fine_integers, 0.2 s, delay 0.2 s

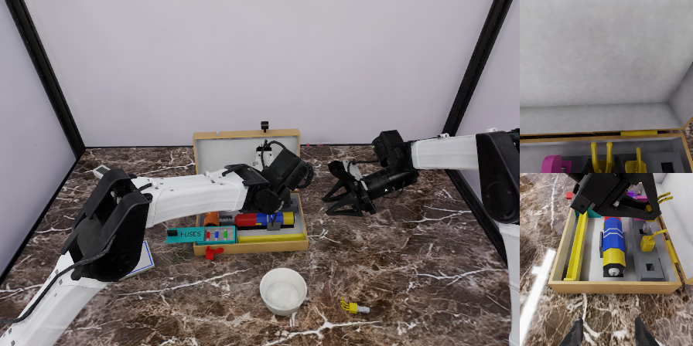R 410 -161 73, -5 86 -50, 100 5 -1, 38. L 457 -10 75, 78 2 -62, 5 -100 2, 16. Camera -169 -1 663, 76 0 -65, 0 -100 -1
41036,-16077,7266,-15436,-16056,-8786,3831,45697,-1029,7455,-28254,-855,-13687,1629

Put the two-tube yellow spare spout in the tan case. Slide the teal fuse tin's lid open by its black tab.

41039,-16076,7297,-15434,-16059,-8793,3852,45593,-398,4779,-28313,-751,-13171,882
